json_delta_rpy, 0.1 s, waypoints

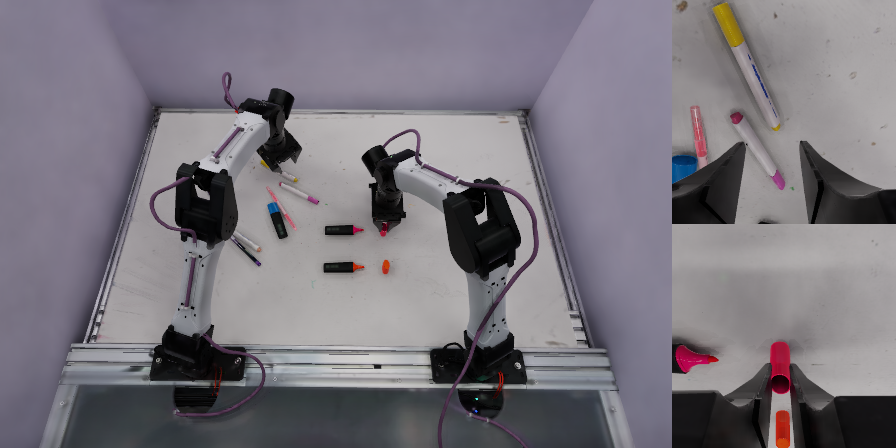R 339 -115 30, 15 0 -99, 0 -100 0, 15. L 502 145 74, 35 7 -93, 62 -76 17, 42. Camera -157 2 954, 48 1 -88, 1 -100 0

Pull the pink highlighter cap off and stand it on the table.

{"right": {"rotation": {"roll": 0.4, "pitch": 0.1, "yaw": -0.4}, "grip": 0.00}, "left": {"position": {"x": 13.6, "y": 19.8, "z": -5.8}, "rotation": {"roll": 0.0, "pitch": -1.3, "yaw": 17.1}}}
